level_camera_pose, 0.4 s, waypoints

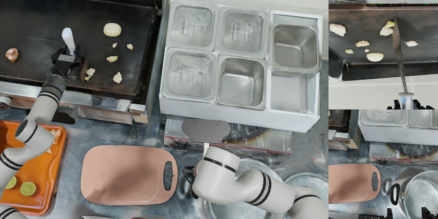R 93 910 243, 1 97 25, 100 0 -5, 53. L -280 952 638, 15 26 95, -99 0 16, 26. Camera 1329, 0 91 42, 100 0 0
R523728311501597525600500495053 L430738410515526595401500516026

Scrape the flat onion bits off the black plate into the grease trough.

R523728311501597525600500495054 L436738409517526595402499518000
